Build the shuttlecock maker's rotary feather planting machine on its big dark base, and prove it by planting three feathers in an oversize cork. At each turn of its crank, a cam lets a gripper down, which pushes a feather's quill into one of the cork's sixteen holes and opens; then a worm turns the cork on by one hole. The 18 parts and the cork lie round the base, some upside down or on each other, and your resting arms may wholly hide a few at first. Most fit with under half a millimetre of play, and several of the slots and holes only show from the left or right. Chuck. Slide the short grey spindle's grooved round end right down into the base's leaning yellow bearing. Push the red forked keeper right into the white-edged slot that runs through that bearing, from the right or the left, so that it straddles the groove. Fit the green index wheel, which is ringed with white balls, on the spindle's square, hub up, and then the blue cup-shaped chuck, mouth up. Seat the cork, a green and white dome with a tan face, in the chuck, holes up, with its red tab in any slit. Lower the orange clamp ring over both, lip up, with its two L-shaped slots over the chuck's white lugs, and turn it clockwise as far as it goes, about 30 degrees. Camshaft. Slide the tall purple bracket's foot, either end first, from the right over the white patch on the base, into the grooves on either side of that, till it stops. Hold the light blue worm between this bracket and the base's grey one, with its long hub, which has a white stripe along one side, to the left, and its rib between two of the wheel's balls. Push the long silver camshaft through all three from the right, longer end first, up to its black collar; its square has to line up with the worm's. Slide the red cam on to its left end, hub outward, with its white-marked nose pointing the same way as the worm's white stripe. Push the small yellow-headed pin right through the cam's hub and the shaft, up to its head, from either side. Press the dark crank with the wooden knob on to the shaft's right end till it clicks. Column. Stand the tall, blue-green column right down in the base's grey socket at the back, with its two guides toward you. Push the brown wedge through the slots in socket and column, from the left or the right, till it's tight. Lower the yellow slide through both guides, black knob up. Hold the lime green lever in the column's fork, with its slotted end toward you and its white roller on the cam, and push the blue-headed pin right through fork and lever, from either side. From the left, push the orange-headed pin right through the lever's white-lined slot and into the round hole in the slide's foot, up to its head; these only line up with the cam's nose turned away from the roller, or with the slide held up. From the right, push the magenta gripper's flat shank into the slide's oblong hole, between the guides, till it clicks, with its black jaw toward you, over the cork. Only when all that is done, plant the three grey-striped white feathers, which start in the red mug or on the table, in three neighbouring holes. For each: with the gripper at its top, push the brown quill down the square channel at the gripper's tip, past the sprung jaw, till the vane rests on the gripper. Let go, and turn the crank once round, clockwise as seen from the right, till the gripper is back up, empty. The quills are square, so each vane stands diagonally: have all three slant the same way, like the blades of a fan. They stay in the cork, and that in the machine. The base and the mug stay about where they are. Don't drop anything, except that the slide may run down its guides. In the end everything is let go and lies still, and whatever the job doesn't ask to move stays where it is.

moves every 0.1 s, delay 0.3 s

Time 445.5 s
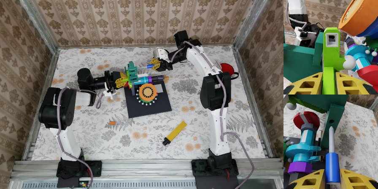C560 R505698404413549496481475595015 L477693383598499518505598480012

L497500506
L497500507
L497500507
L498499506
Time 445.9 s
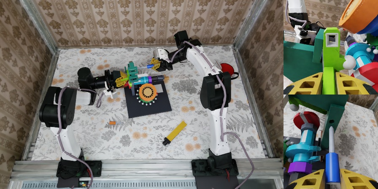C560 R505698404413549496481475595015 L477693384598499518505598481012

L498499505
L498499505
L498499504
L498499503
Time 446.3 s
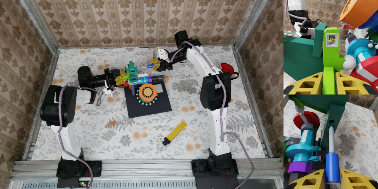C560 R505698404413549496481475595015 L477693387598499519505598482012

L498500502
L499499501
hold
hold
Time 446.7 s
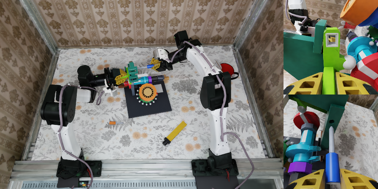C560 R505698404413549496481475595015 L477693388598499518505598482012

hold
R497499500500500501490 L498500500499500499490
R495498500500500502490 L498501499
R496498500
R496497500 L500501499
R495495501
R494496501
R493496501
R493496500
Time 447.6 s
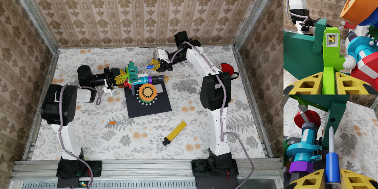C560 R505699404413549495481476595015 L477693388598498518505598482012

R493497499
R493497498
R493496499
R493496499
